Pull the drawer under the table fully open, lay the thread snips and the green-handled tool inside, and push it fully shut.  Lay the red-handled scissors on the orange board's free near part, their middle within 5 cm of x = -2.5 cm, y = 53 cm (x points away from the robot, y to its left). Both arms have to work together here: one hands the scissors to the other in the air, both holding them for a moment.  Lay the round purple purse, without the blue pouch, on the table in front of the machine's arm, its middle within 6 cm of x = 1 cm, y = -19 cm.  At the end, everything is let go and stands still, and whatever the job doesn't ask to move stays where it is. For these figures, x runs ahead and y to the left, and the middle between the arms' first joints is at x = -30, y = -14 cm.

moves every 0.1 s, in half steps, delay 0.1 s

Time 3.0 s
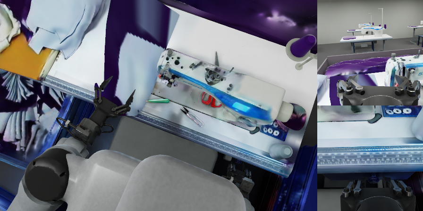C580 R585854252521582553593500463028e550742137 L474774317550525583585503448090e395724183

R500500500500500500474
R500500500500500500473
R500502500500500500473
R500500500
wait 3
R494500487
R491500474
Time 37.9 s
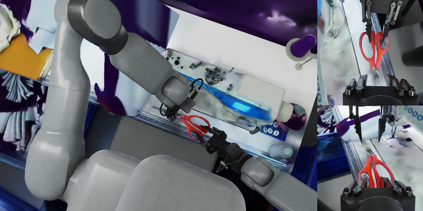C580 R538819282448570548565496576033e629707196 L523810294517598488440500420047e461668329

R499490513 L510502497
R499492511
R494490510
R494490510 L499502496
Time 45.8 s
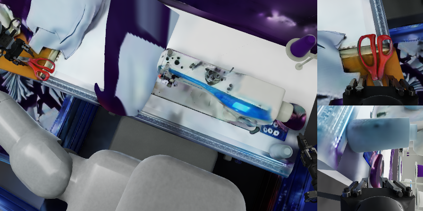C580 R639831279478534592492406533028e625722201 L371829352517598489447500415046e381686305

R489512536 L487444506e460478453
R492510531 L485428504e449478437
R493506527 L494434514
R494502522 L499450513
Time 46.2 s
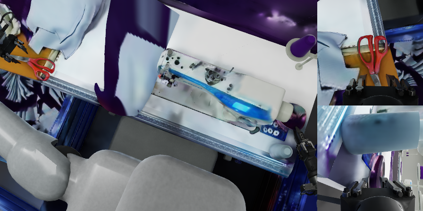C580 R638833285478533592492406532028e624724203 L369817353517598489447500415047e375683299

R496502514501500502473 L496478501
R496502507501500502473 L497494497
R497500503502500499482 L499500496
R498500501502500499490 L499502496
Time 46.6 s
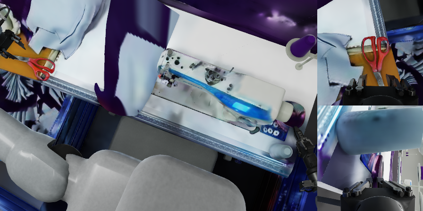C580 R637834287478533592493406532011e624724204 L368814354517598489447500415047e373682295

R498500501500500500490 L499502496
R501500502500500500491 L497502497
L497502497
L497502497
hold
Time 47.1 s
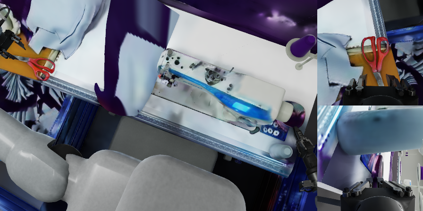C580 R637834287478533592493406532011e624724203 L368814353517598489447500415047e373682295

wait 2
R501482496
R500466494
R506440484
R509424474
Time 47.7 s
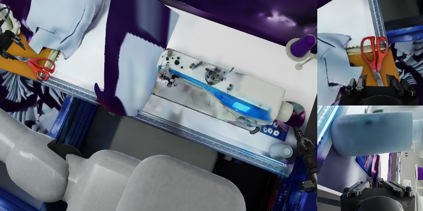C580 R636827285478533592493406532009e626717199 L368814353517598489447500415047e373682295

R515414456504500501492
R517410443509502502493
R514414432509502502493
R513416428509500502493
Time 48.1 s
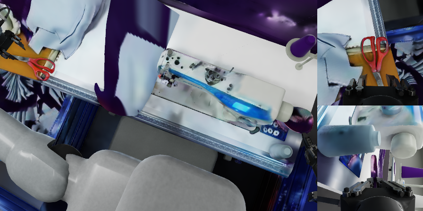C580 R638810274477528593494404527008e628705190 L368814353517598489447500415047e373682295

R511416428509500502493
R509418429509500502493
R483428432507500502493
R461438434506498500493
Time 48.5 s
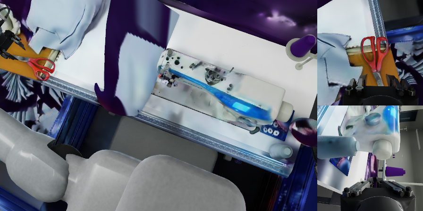C580 R638796263476522594494403522008e627696182 L368814353517598489447500415047e373682295

R427458446504496501493
R413474458502496501493
R398490470501494504493
R397498475499494502493
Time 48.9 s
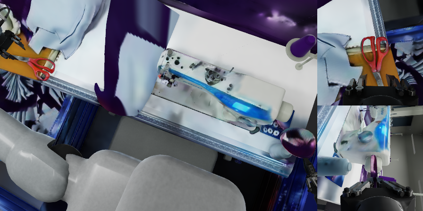C580 R621790255472520594494402518008e626688176 L368814353517598489447500415047e373682295

R395512480496494501493
R396520484496494501493
R397536489494492502493
R397550496492490500493
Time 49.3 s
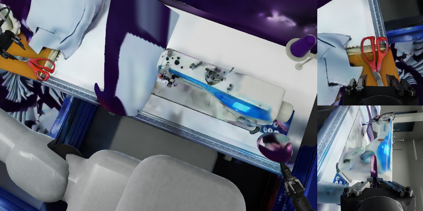C580 R600797252468524592491403522008e626690177 L368814353517598489447500415047e373682295

R401562503489490499493
R406566506487490499493
R406564514489490499493
R404562521491492498493
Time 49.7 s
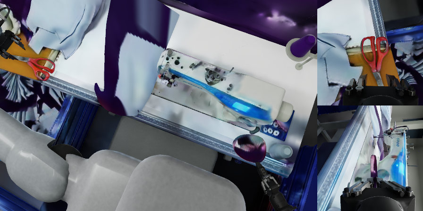C580 R585808253464531588486405528008e627696181 L368814353517598489447500415047e373682295

R401552534492494502493
R399544541494494502493
R401530555499494502493
R401522563e500556558
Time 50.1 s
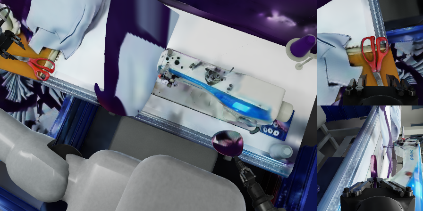C580 R568819260461536585484407532008e627706189 L368814353517598489447500415047e373682295

R402518567501498502493e497558563
R401518567
R402514567501496504493
R404514566501494504493
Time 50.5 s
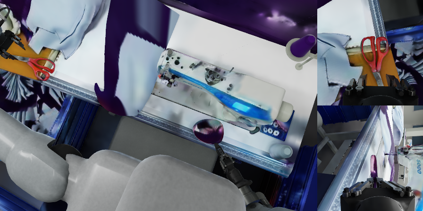C580 R549824274460537584483407533008e626719201 L368814353517598489447500415047e373682295

R422516555
R440518544
R465530524
R478534510
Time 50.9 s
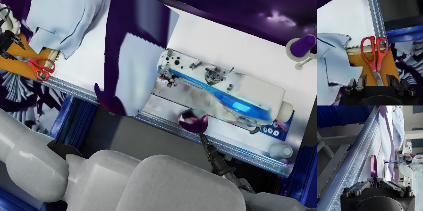C580 R539827282458535584484406531008e623726207 L368814353517598489447500415047e373682295

R492526500
R498518494e496508493
R500510494e499502490
R502508493
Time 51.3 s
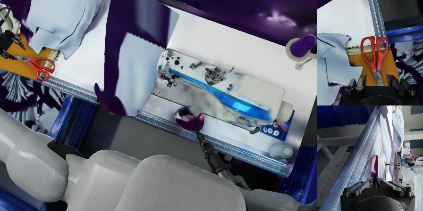C580 R538830283458534584485406531009e622730209 L368814353517598489447500415047e373682295

R504508493
R504508493
R502506493
R503506495
R501504496
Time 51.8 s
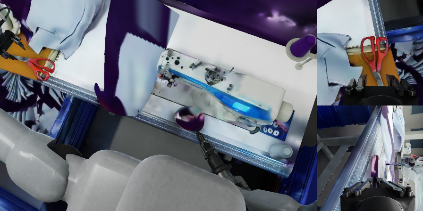C580 R538830283458535584484406531009e622730208 L368814353517598489447500415047e373682295

R501504496
hold
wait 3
R500500500500500500519
R500500500500500500519
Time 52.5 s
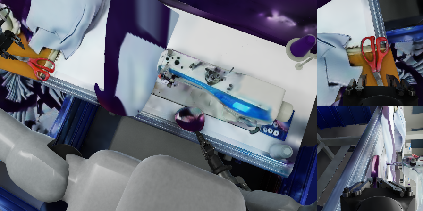C580 R538831282459536583484407532011e622730208 L368814353517598489447500415047e373682295

R499494504500500500516
R496490509502500501505
R496490507
R497494505
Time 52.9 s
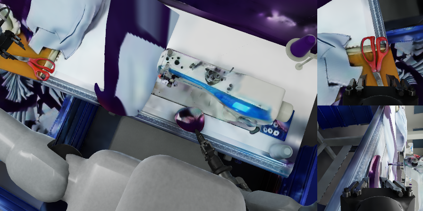C580 R538831282459536584484407532027e622729208 L368814353517598489447500415047e373682295

R499498502
R506496490
R511494478
R519486464
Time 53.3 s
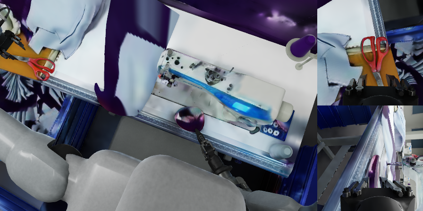C580 R539830281459535584484406531027e622728207 L368814353517598489447500415047e373682295

R522480454
R530464450
R534454451
R531458464
